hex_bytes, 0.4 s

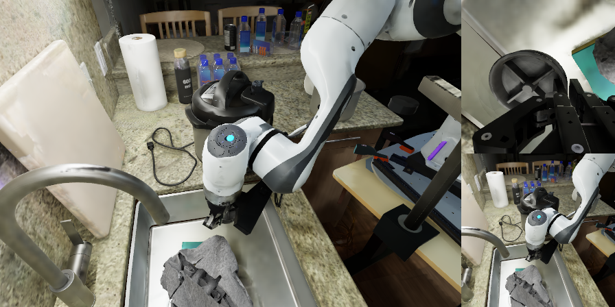R -33 592 422, -5 97 22, -50 17 -85, 8. Camera 555, 0 64 77, 100 1 0

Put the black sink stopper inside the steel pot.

800804802800800800FF3
